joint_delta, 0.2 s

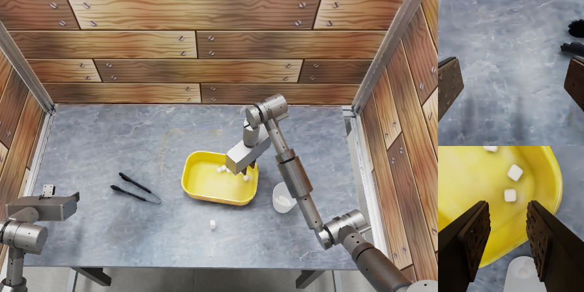R joints 150 -107 -84 -67 10 118 -14, 496 -118 98, 0 0 -100, 68 -73 0, 27. L joints 93 113 -87 -137 7 94 -11, 373 437 146, 59 -1 -81, 0 -100 1, 78. Camera -34 -44 1188, 49 1 -87, 1 -100 -1

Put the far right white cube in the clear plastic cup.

R480496485530501452479499 L502499495501496498503500
